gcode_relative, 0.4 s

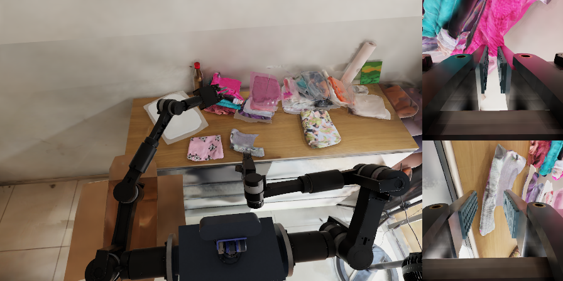R 417 -142 372, 79 -10 -60, 59 -8 80, 31. L 754 -82 490, 64 -65 -42, 73 32 61, 10. Camera -86 49 1345, 54 -3 -84, -9 -100 -2

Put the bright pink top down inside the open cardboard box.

T1 G91 G1 X0.0 Y0.0 Z0.0 A0.0 B0.0 C0.0 S33.6
T2 G91 G1 X-28.8 Y28.2 Z70.6 A0.0 B0.0 C0.0 S0.0
